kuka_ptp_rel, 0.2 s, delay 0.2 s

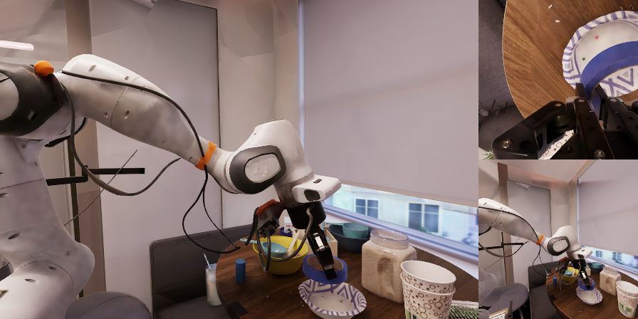R joints -18 -13 3 -133 -10 140 24, 533 -164 118, 30 -19 -93, 53 85 0, 12. Camera 132 -539 392, 45 89 -6, 89 -45 -1

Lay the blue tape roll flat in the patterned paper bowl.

PTP_REL {A1 -0.17, A2 2.95, A3 0.29, A4 0.08, A5 -0.93, A6 2.83, A7 1.14}
GRIP(0.0)
